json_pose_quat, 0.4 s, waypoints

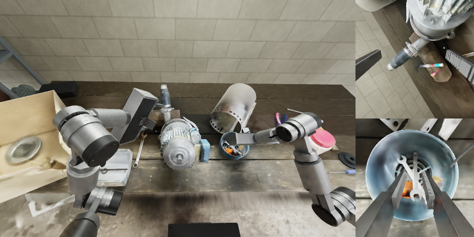R 503 -103 88, 36 0 -93, 0 -100 0, 22. L 522 282 276, 58 -33 -74, -55 52 -66, 92. Camera 204 208 701, 59 -2 -81, -1 -100 2
{"right": {"position": [0.503, -0.103, 0.088], "rotation": [0.002, 0.983, 0.002, 0.185], "gripper": 0.022}, "left": {"position": [0.522, 0.282, 0.276], "rotation": [0.208, -0.395, 0.846, -0.292], "gripper": 0.092}}

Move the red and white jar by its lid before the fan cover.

{"right": {"position": [0.500, -0.144, 0.154], "rotation": [0.001, 0.981, -0.066, 0.185], "gripper": 0.062}}
